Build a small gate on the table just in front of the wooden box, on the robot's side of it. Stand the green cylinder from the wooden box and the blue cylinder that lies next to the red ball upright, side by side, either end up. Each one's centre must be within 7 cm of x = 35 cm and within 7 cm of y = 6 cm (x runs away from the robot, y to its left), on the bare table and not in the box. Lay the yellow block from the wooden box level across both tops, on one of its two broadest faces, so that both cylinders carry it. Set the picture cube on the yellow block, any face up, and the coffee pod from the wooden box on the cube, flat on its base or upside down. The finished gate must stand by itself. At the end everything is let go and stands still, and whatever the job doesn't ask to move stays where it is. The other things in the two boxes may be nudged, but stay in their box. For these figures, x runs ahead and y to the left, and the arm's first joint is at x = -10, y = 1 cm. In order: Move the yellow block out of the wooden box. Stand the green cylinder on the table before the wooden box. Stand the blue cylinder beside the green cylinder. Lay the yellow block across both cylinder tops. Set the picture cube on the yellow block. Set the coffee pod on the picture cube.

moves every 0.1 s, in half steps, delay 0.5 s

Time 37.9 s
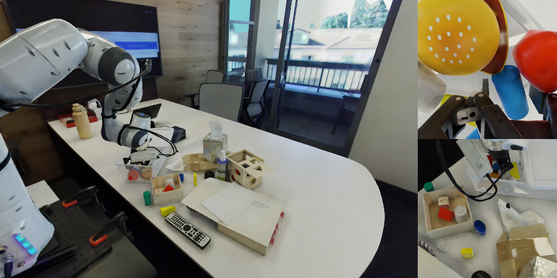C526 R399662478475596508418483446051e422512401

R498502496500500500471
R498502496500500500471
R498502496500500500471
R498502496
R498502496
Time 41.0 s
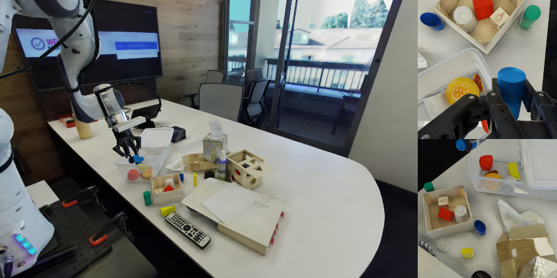C526 R415627448538591482444507417030e396475388

R530500440480476456490
R528508450478476454490
R524518462478476454490
R520526472478476454490
R518538484478476454490
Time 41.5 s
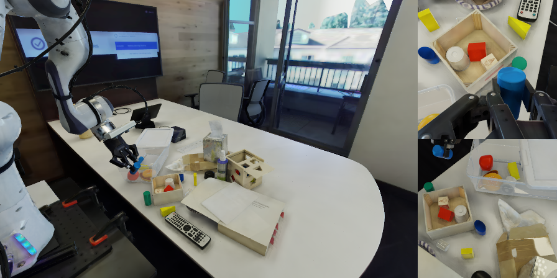C526 R421628433564574481462509408030e389476391

R518550494480476456490
R516566506486486466490
R514572514492494478490
R514568520496500486490
R516548520498502490490
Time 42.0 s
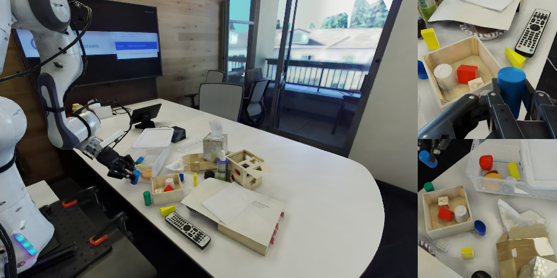C526 R424632424584552485481504402030e382484399

R514534518498504492490
R510526516498502492490
R508520514498502494490
R506516510498502494490
R506512508498502494490
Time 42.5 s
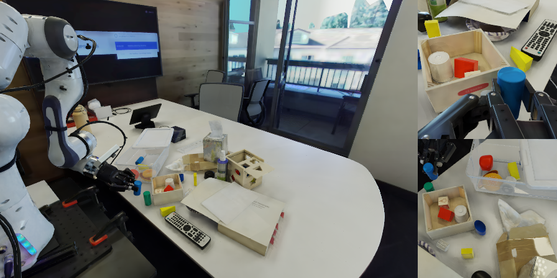C526 R425646424591541489488500401029e376500409

R506510508500502494490
R506510506500502494490
R506510506500502494490
R506504506498502494490
R504498506498502494490
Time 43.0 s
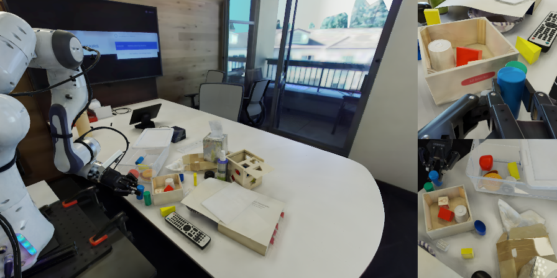C526 R425652426591541489488500401029e376507412

R504494504498502494490
R504490504498502494490
R504490502
R504490502
R502492502
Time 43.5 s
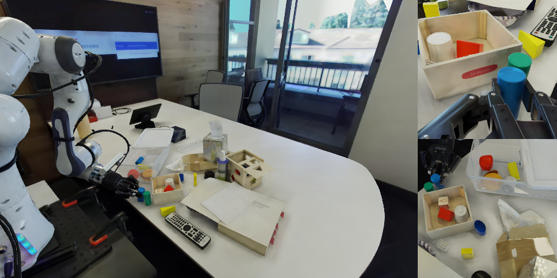C526 R426655427591540489488500401029e376510413

R500494500
R496496498
R496498496
R496498494
R498500494
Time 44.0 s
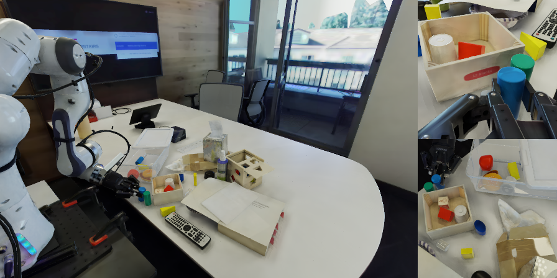C526 R427654427592538489488501401029e376511413

R498500496
hold
hold
hold
hold
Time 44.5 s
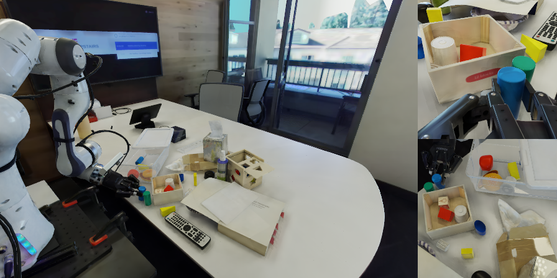C526 R426654427592537489487501401029e376511413

hold
hold
hold
hold
hold
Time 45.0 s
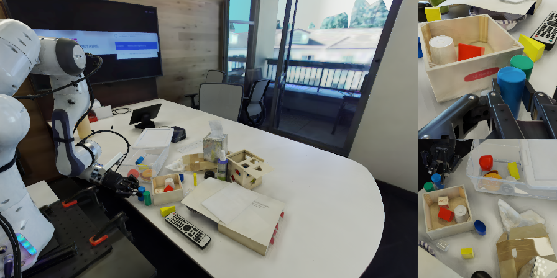C526 R426654427592538488487500401029e376511413

R502504500
R504510500
R506512500
R506516500
R506514500
R504512500
R504508502502500500519
R502506502502500500519
R502506502502500500519
R502506500502500500512
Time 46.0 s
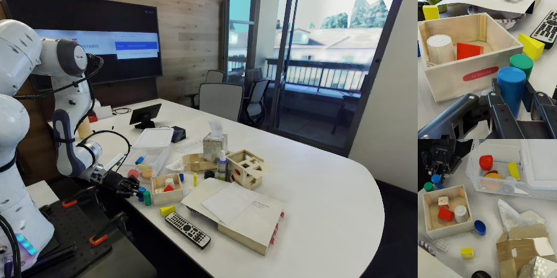C526 R426655427592538487486499401029e376512414

R502504500
R502502500
R494480502
R484458502
R476428502
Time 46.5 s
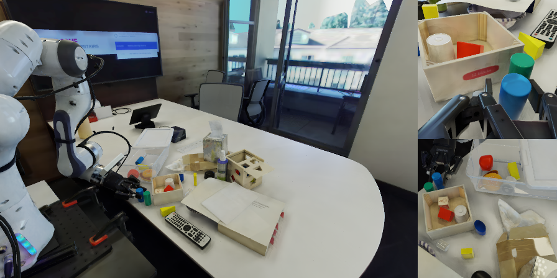C526 R427655427592538487486499401049e376512414

R468402502502498502500
R476368498500496506500
R488344496498494512500
R522364502498492516500
R548396510498492522500
R564432515498490526500
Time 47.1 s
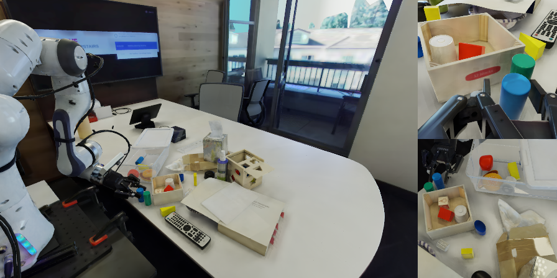C526 R425652428592538487486501401048e377508412

R578466523498488526500
R580488527498488526500
R576500531498488526500
R548500522498488518500
R548504530498488518500
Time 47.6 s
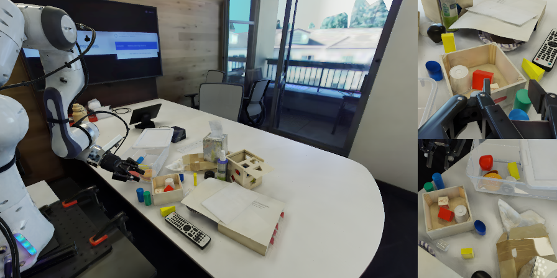C526 R429633433589544490489501401048e381491404

R550510538500486518500
R560514546500486520500
R572520549500486522500
R578526549500488522500
R576532549498486522500
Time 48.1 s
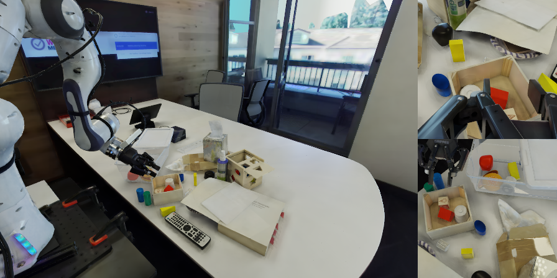C526 R444633438583555493492499400048e392486400

R574538549498486522500
R572542549498486520500
R566542549500486520500
R546534540500488514500
R536534534500488514500
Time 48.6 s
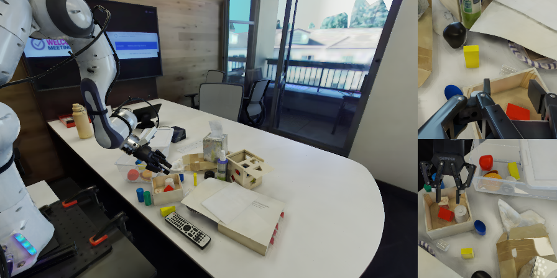C526 R458636445577564497497500400048e400487399

R528532532500488512500
R524528530500488512500
R524524526500488510500
R520522522500488508500
R514518520500490508500
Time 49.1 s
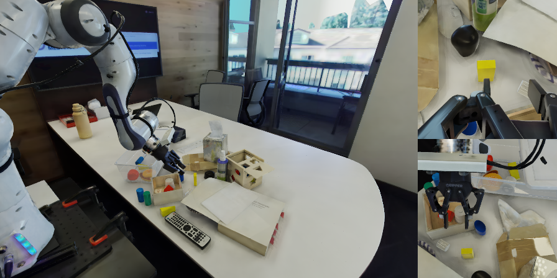C526 R471641451570571500500500400048e409493399

R510516520500490508500
R508514520500490508500
R508514518500490508500
R508514516500492508500
R504510512500492506500
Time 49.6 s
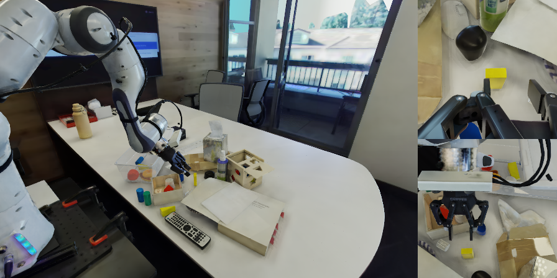C526 R476645454567574501502500400048e414497400

R498508512500492506500
R494504510500492504500
R492504510500492504500
R492502510500492504500
R492502510500492504500
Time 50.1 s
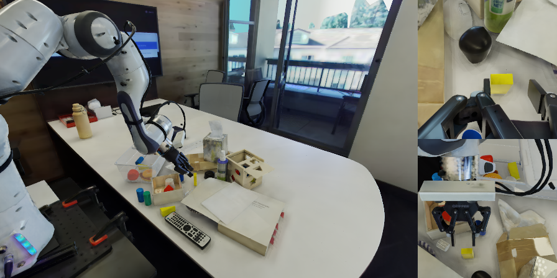C526 R479647455566575502504500400048e416499400

R496500508500494502500
R498500504
hold
hold
hold
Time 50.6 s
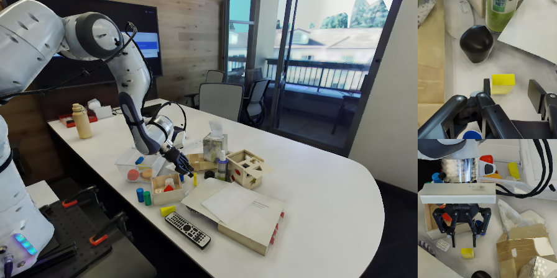C526 R479648456565576504505500400048e416500400

hold
R504512502
R510526504
R514534504
R514538504
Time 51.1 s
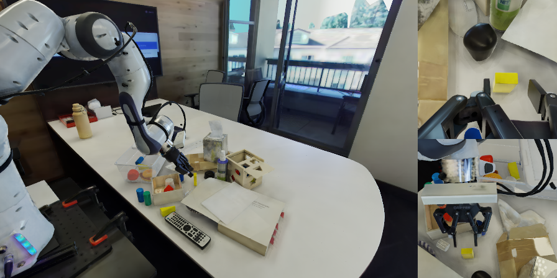C526 R479648456564577505507500400048e417501400

R514536504
R510524506
R508520504
R508518504
R508518502
R508520500
R508520500
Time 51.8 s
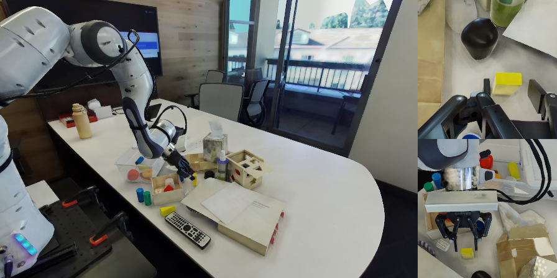C526 R480653456565576504508499400048e418504401

R506514500504504502500
R504508502504506502500
R504504500504506502500
R502502500504506502500
R502502498504506502500
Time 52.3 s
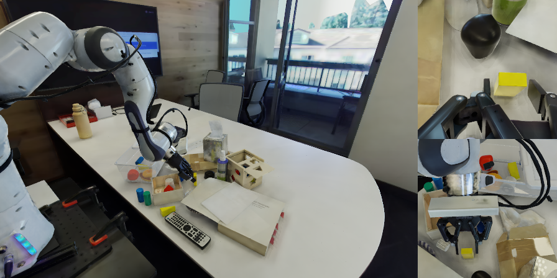C526 R482656457565576504509498400048e418508402

R502502498504506502500
R500502498504506502500
hold
R496502500
R496502502
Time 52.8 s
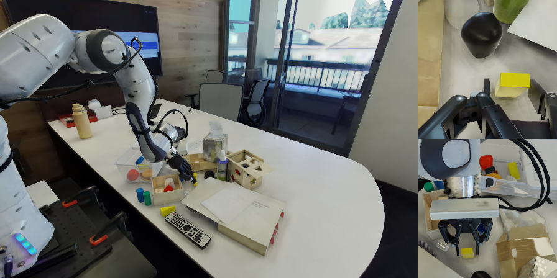C526 R482657457565576504509498400048e419509403

hold
hold
hold
hold
hold
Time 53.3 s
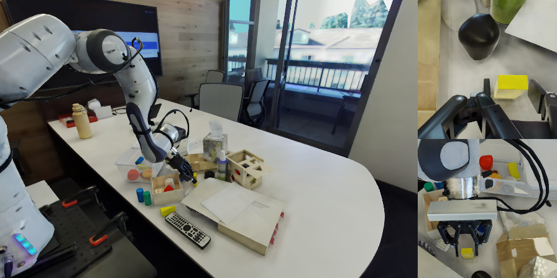C526 R482657457564577504507500400048e419509402

R500500498498500500460
R500500498498500500460
R500500498498500500460
R500500498498500500465
R500500498498498498471
R502500500498498498472
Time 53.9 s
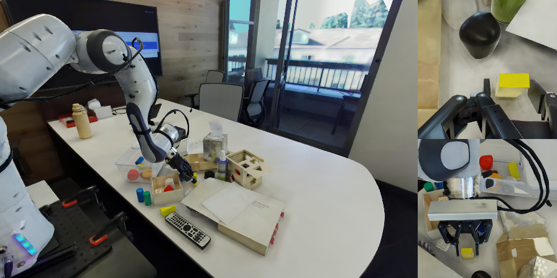C526 R482657457564577504506500400045e419509402

R502500500498498498472
R502500500
R502500500
R500500500
hold
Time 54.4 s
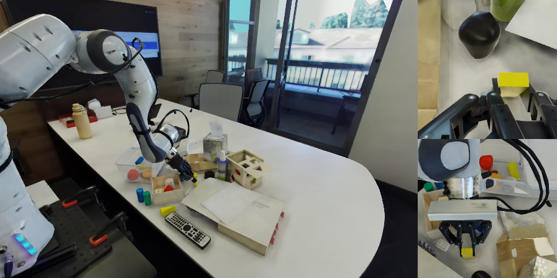C526 R482658457564577504506501400029e419509402

R492474492500502504490
R484448486498504510490
R470430478496510524490
R456414470494514536490
R448408462494516546490
R442406456494518550490
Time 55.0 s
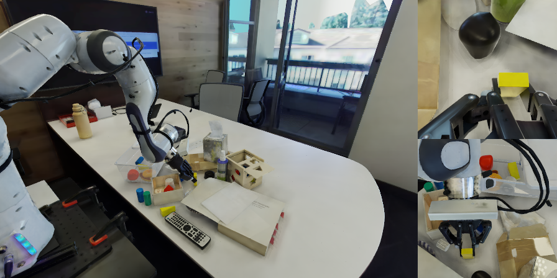C526 R482658457564577504506500400029e420508401

R438410451494518552490
R436412449494518552490
R434420449494516550490
R434426449496516548490
R432438449500518548490
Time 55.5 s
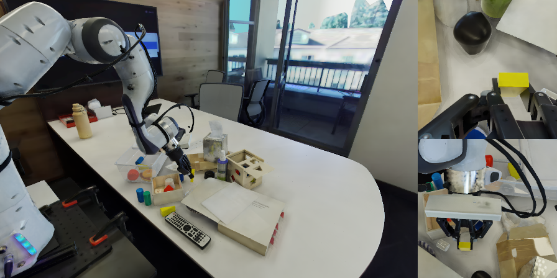C526 R477648455548587494497495400029e423499395

R432448449504518546490
R434462451508520546490
R434472453510520544490
R434482453514522542490
R434490453516522542490
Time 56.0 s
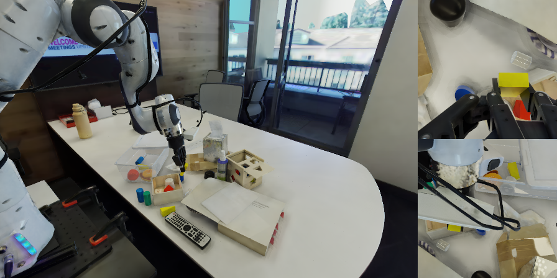C526 R467637449515598487487489401029e430489381

R432498453520522540490
R430506453522524540490
R428512457524524540490
R428518459526524540490
R428520463526524538490
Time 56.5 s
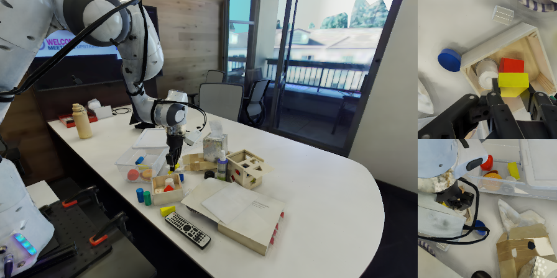C526 R456633442484598494476490403029e437487368

R430520465528524538490
R432522467528524540490
R432522469530524540490
R438522473530522538490
R442522480528520534490
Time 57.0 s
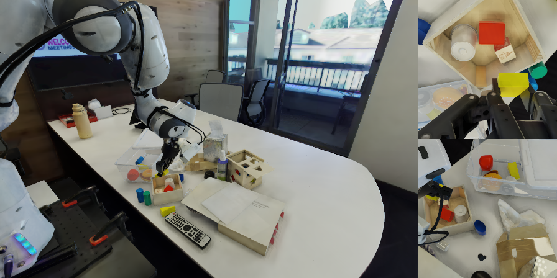C526 R444635434458590509465493406029e446490353

R452518486524518528490
R464520496516514520490
R474520500510508512490
R482520504506506506490
R488522502
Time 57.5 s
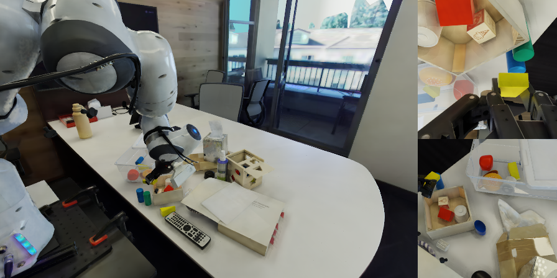C526 R433639426439574529455497411029e454501336

R494526498
R496528494502502500490
R496532492
R496530492
R496524492
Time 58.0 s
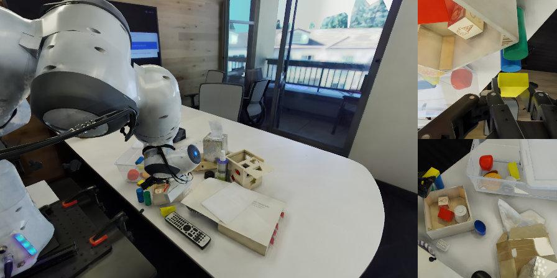C526 R428642426433565537451499413029e458511326

R498520492
R498516492
R498516490
R498516490
R496514492
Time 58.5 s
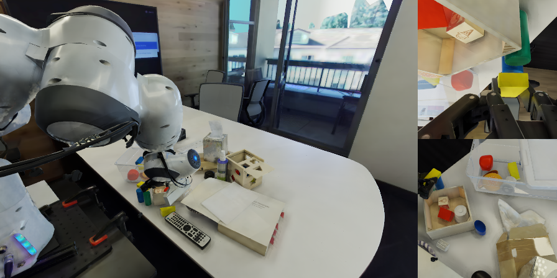C526 R428644426433563539450500413029e459514326

R494508494
R494504496
R496500498
hold
R500498496
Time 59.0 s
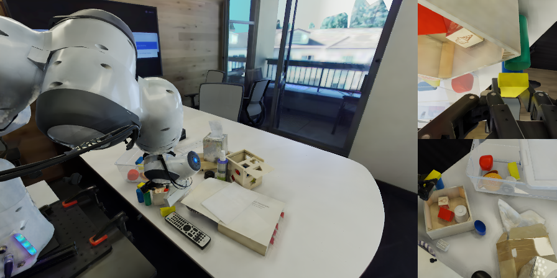C526 R428646426433564539449500414029e459515326

R502498496
R502498496
R502498496
R502498496
R502498496
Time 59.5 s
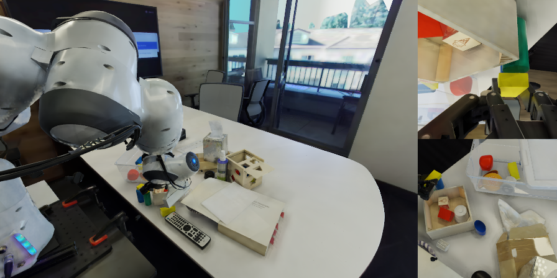C526 R427647426434564539450500414029e459515327

R502498496
R502496498
R500496498
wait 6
R498500500500496502490
R498502498500490502490
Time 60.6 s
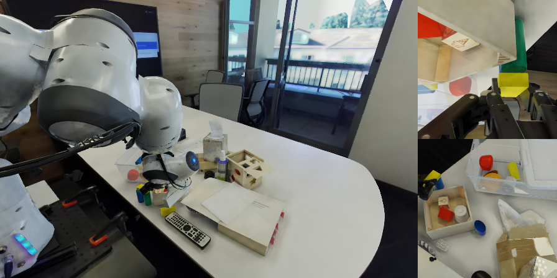C526 R428646425434565538450500413029e459514327

R496504496500488500490
R498506496500486500490
R502510496500488500490
R504514496498490500490
R506514494498492500490
R504514492498492500490
R504512492500492500519
R504510492500494500519
R504508494500494500519
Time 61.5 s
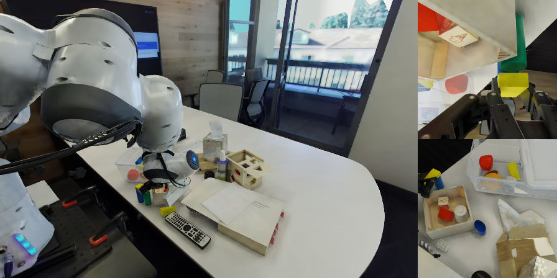C526 R426646425432564536453500412029e459514328

R504508494500494500512
R504508496
R504506498
R512486492
R522464484
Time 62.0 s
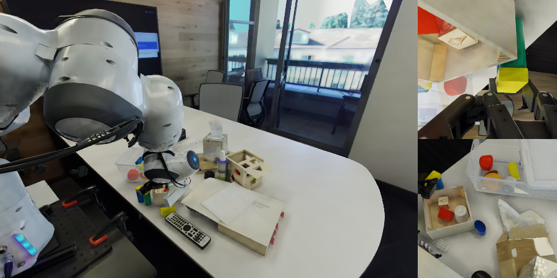C526 R426647425432564535454500411044e459514329

R528442488500492490500
R532420492498486480500
R528428504496478470500
R518446508494472464500
R512468510490470460500
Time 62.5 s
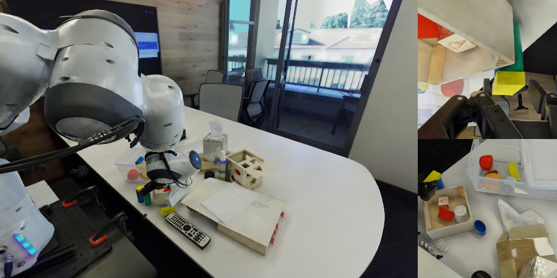C526 R428647423431564533457499410048e458512329

R510484514490472458500
R512494518492474456500
R516502514492474456500
R518504510492476454500
R520504510494476454500
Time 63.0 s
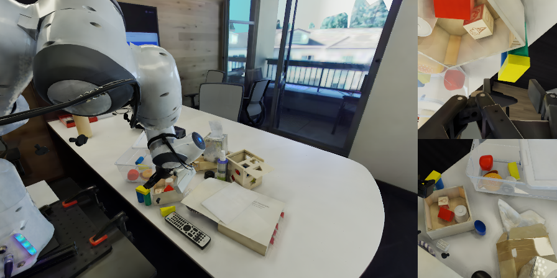C526 R434638425438575523471506404048e455502334

R520504512494476454500
R520504512494476456500
R520510512496478456500
R520512514498480458500
R512510510500486468500
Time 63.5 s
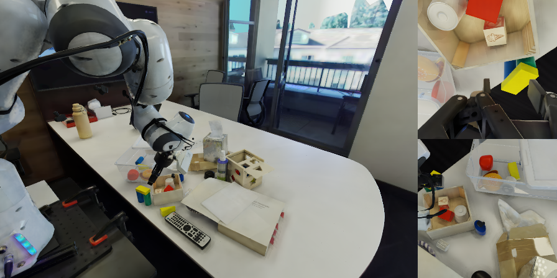C526 R437639430456589509495508400048e449493349

R506510506500492476500
R504510502502496482500
R504514500502498484500
R502516502502498486500
R500516504502498486500
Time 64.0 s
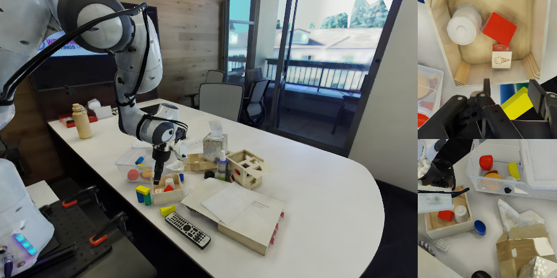C526 R441642433478598500515503401048e441488362

R500514508504500488500
R498508508504502492500
R496504506504506496500
R494502504506508498500
R494500502506508498500
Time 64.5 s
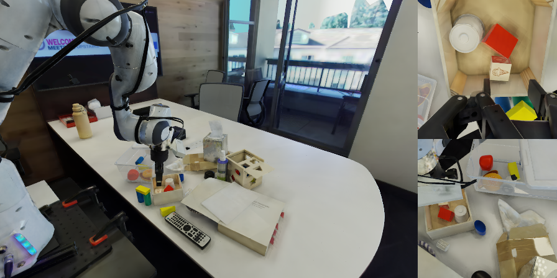C526 R443645433491599497525499403048e436487370

R492500502506508500500
R490500500504508500500
R488500498504506500500
R490500496
R492500496
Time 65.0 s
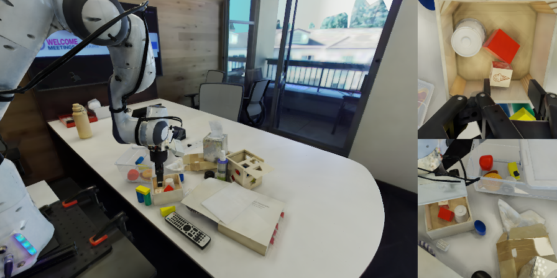C526 R444646434494600496527498404048e435487373

R496498496
hold
hold
hold
hold
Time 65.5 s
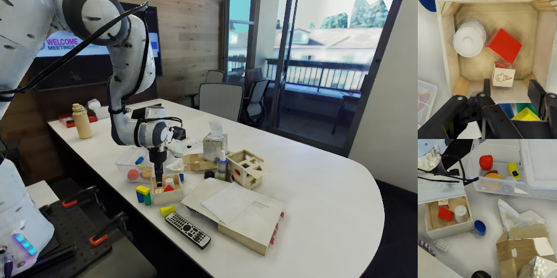C526 R443646434494600499524500403048e435487373

hold
hold
hold
R502516504
R504530508
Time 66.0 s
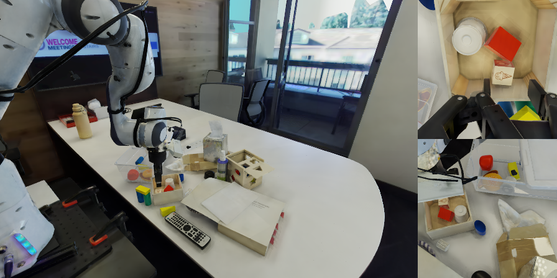C526 R442646434495600499524500403048e434487373

R504544510
R502554512
R502550514
R502552516
R504550516
R504548516
R502546516
